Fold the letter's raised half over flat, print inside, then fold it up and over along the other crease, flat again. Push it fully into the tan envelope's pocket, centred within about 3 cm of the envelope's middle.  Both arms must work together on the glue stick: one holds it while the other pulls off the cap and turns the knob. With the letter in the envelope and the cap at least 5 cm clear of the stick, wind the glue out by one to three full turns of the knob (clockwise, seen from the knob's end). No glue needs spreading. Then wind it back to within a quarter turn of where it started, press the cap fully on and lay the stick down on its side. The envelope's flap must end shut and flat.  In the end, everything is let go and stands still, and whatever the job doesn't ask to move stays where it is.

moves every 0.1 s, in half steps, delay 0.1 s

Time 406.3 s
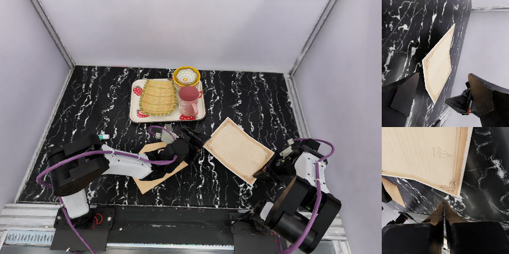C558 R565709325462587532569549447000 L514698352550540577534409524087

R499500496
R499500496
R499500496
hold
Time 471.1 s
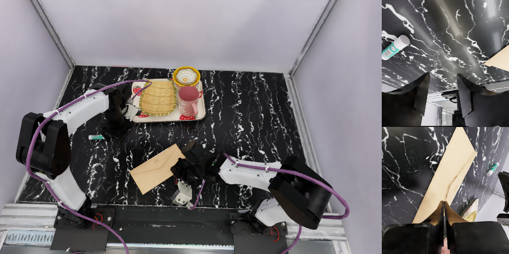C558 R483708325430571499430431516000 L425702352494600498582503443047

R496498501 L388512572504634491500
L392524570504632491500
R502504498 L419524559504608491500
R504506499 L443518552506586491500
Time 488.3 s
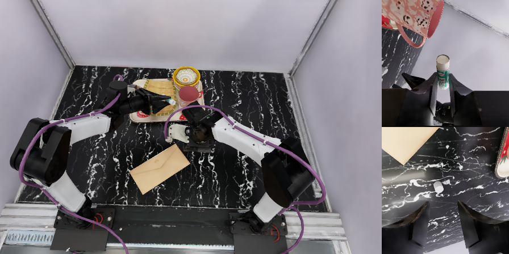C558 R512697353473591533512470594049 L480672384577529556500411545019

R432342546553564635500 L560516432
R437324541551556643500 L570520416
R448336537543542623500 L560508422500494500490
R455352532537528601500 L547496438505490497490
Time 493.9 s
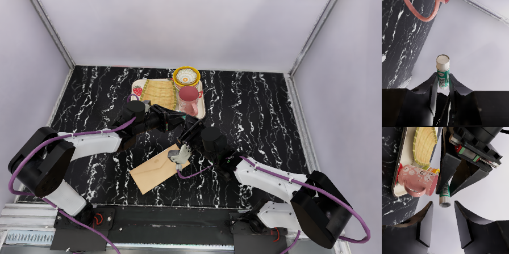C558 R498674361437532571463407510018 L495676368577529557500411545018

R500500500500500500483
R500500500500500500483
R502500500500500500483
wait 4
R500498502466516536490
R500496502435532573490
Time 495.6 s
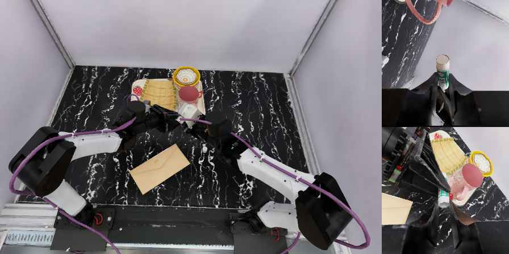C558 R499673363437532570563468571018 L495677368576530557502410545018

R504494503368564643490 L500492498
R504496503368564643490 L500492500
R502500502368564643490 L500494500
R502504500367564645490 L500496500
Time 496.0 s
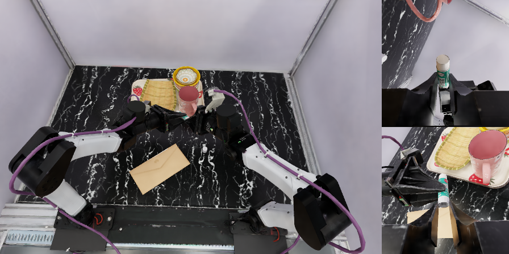C558 R500673363437533571575548545018 L495676368577529556500411546018

R500506498367564645490
R500506498367564647490
R498504498399546610490
R498500498432528576490
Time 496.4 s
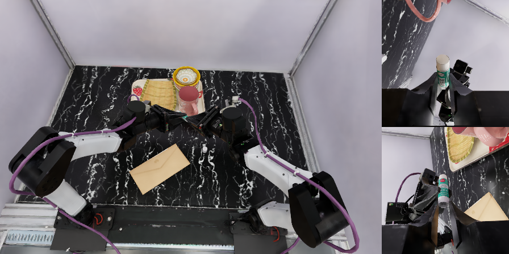C558 R501674363439533572534593486018 L495676368577529556501411545018

R496498499460514545490
R496498499479504524490
R496496499489500514490
R496498497494498509490
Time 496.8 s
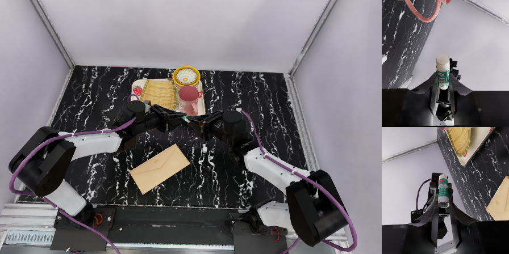C558 R501675363439534571510593464018 L495676368577529557501411545018

R496498497496498507490
R496498497497496505490
R496498497
R496498497
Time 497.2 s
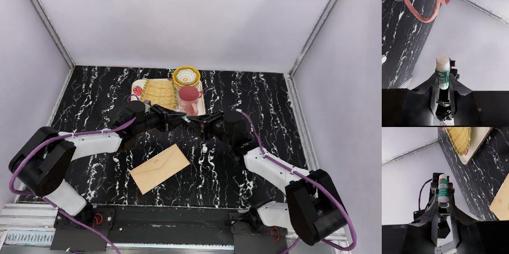C558 R501674364438534571507592461018 L495676368577529557500411545018

R496498497
R498498498
hold
R498498498502498498531
R498498498500498498531
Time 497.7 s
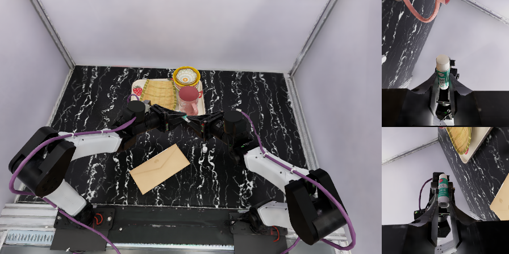C558 R501674363437534570506592461019 L495676368577529557500411545018

R498500498500500498528
R503500505 L498504498
R505502507503506496500 L500508498
R507502507503506496500 L498508498
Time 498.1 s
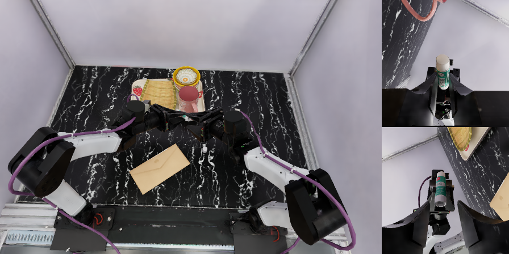C558 R500674363435533568506592461048 L495675368577528557498411545019

R507500507502506498500 L498508498
R505498507534488462500 L498508500
R503496507565472427500 L500508498
R499492506594456396500 L500508498
R497480505609446381500 L500508498
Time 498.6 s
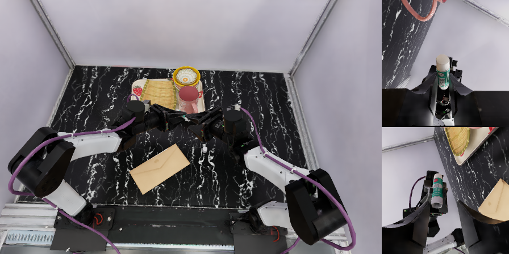C558 R501675364437535570531593482048 L495675368577528557499411545019

R494480501617442374500 L498508500
R495486497618440368500 L498508500
R499488496620442367500 L500506498
R502488500622442367500 L500506498
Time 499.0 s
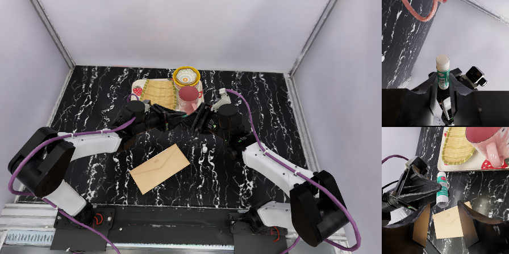C558 R499674363437534569571562534048 L495675368577528557500410544019

R504486501622442367500 L500504498
R505480505624442370500
R505478505624442370500
R507478505626444370500
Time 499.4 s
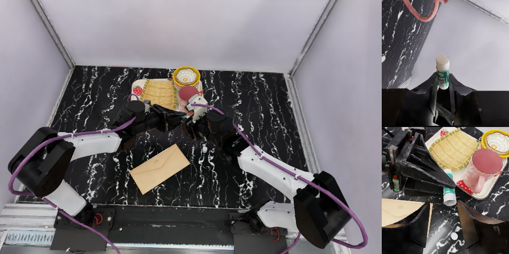C558 R497675361436535569568484571048 L495676368577529557500411545019

R509484504626444370500
R510492502624444370500
R509490504623442372500
R505482505625440372500
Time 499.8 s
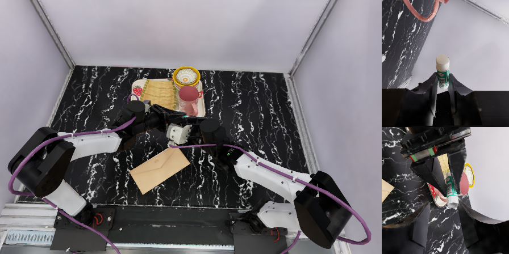C558 R498676361437536569515418556048 L495676368577529557500411545019

R500478502594456408500
R494476501562472445500
R490476500533484476500
R492480498518492491500
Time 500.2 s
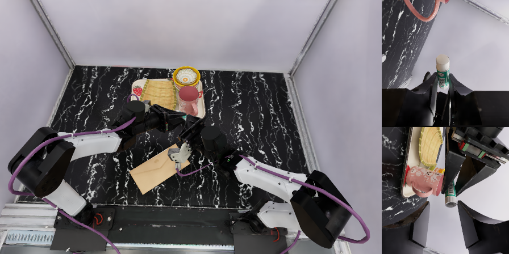C558 R499676362438535570466407516048 L495676368577529557500411545019

R495490497509496496500
R497494495
R497498495
hold
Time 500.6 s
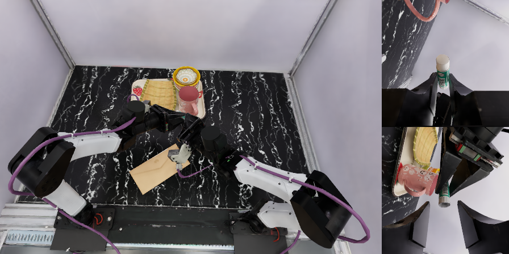C558 R498674361438533571462408510048 L495676368577529557500411545019

hold
hold
hold
R500498500499500504460
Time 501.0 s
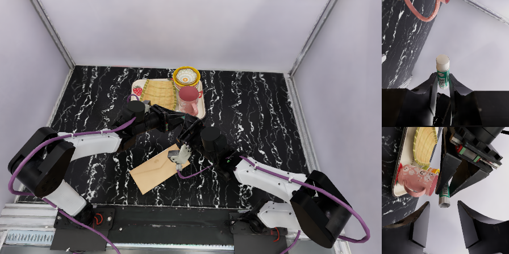C558 R498674361437533571462408509048 L495676368577529557500411545019

R500498500499500504460
R500498500500500502464
R500500500498500502483
R502500500498500502483
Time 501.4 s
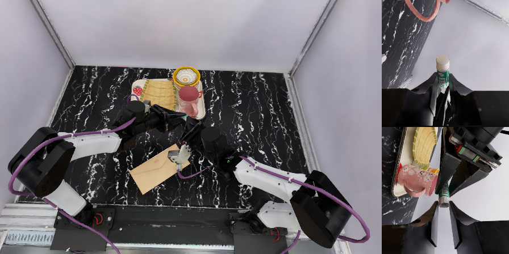C558 R498674361437532571462408509018 L495676368577529557500411545019

R502500500498500502483
R502498502466516538490
R502494502435534573490
R499492504406546604490
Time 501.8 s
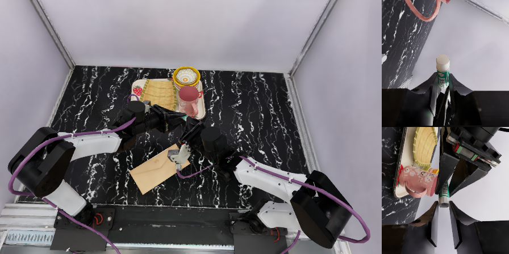C558 R498674361437532571470406515018 L495676367577529556501411545018

R498490508391554619490 L501496504
R500490508383558626490 L502496502
R498488508380558631490 L501496504
R500490508380560633490 L502496502
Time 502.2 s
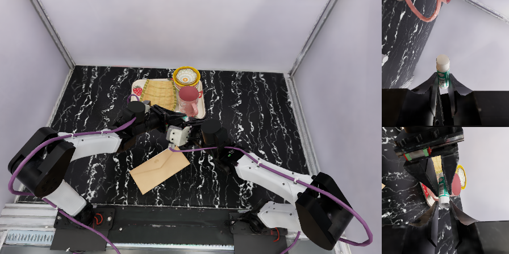C558 R498673362437533571526423559018 L495676367577529557502410544018

R501492506380560633490 L502494502
R501494506378560633490 L502496500
R503496507378560633490 L502496500
R503498507378560631490 L502496502
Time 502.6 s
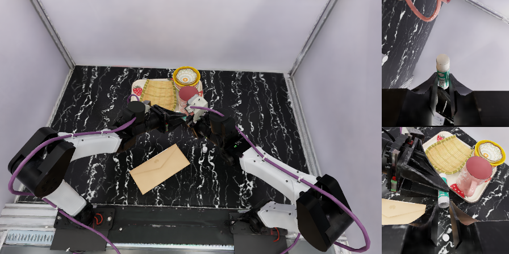C558 R499673362437532571576506565018 L495676367577529556501411545018

R503500507376558630490 L499496504
R501506504378558631490
R501512504378556631490
R500514502378556631490 L500504500
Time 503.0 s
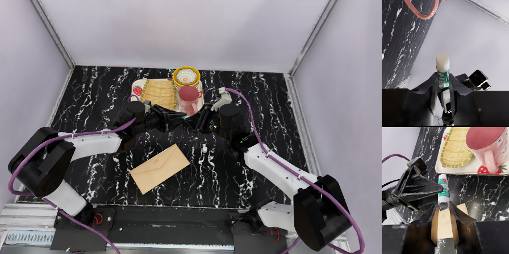C558 R501672363438532571566570526018 L495675367578528556499411546018

R498514502378554633490 L500504500
R496510501412538597490
R495504503445522562490
R495498503473508531490 L502496502
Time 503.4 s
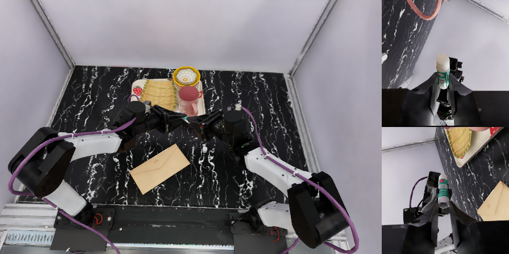C558 R501675363439534571514593467018 L495676367578529556501411545018

R495498503489502516490 L502496502
R495498503494498509490 L502496502
R495498503
R495498503
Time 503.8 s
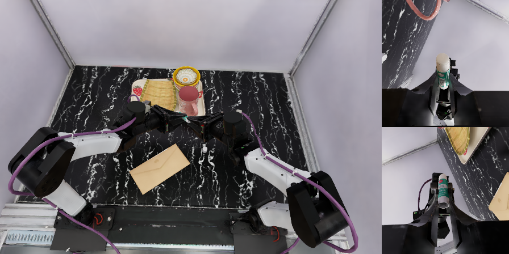C558 R501675363438535570506592461018 L495676367577529556501411545018

R496498501
R498498502
R498496500
R498498500
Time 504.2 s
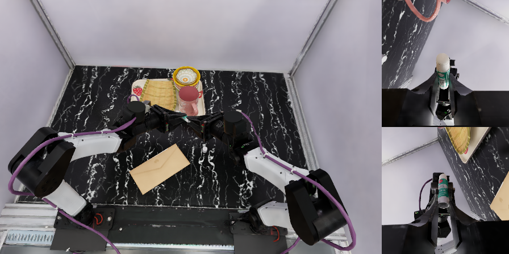C558 R501675363437534570505592460018 L495676368577529557501411545018

hold
hold
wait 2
R496496499534482462490
R496494501566468425490
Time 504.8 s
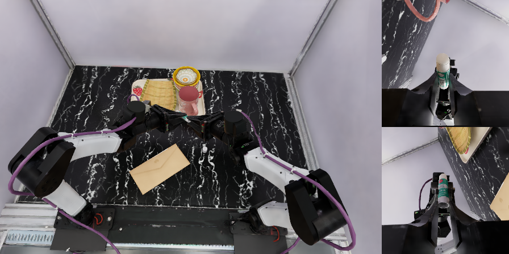C558 R501674363437533570508593463018 L495676368577529557501411545018

R496492501594454396490
R498494502605448380490 L501502496
R497500495611446371490 L499506496
R497502493614446366490 L501508494
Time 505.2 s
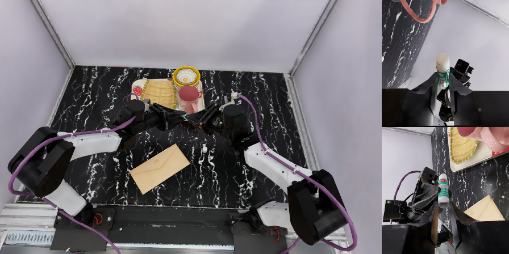C558 R500672365436532570550587506018 L495675369577528558499411545018

R498504489617446364490 L502508492
R500506488617446364490 L504508491
R501510486615446364490 L504508491
R501510486615446364490 L504508493
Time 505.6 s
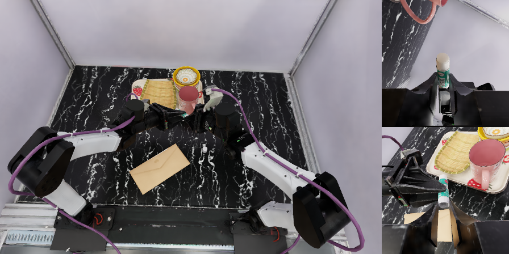C558 R499671364437530571577514562018 L494675369577528558499411545018

R503512486615446364490 L504506493
R505512487615446364490 L504506493
R507514487614446366490 L502506492
R508514489616446366490 L501504494
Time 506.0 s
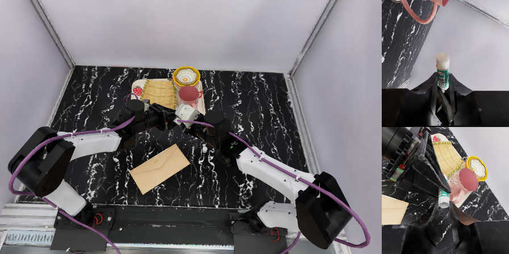C558 R497671363436531570547444568018 L494675369577529558499411545019

R510512492618446366490 L503502496
R511508494622446369490
R511506496590464404490
R511500498557480440490 L500496500
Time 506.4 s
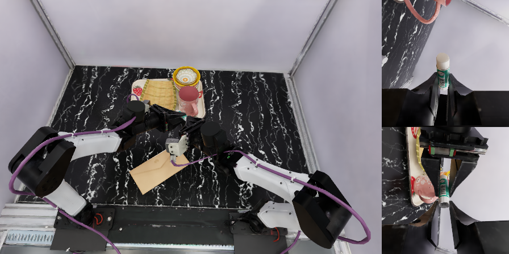C558 R497674362435533569483406529018 L495677368577529557501410544018

R508496502530494471490 L498492500
R508496502517500487490 L498494500
R506498499509502494490
R506500499507504497490
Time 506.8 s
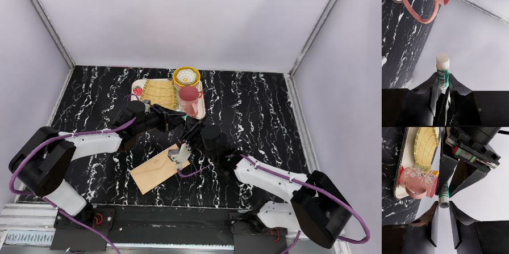C558 R498674361436534569463408511018 L495676368577528558501410543018

R506500499504506501490
R506500501
R506500501
R504500501
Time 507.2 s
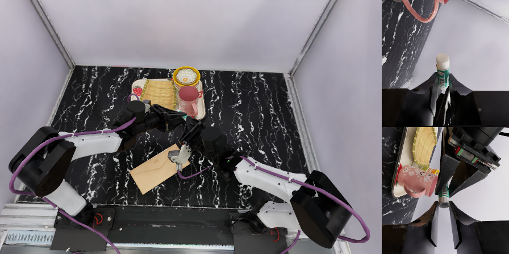C558 R498674361437532570463408509018 L495676368577528557501410543018

hold
hold
hold
hold
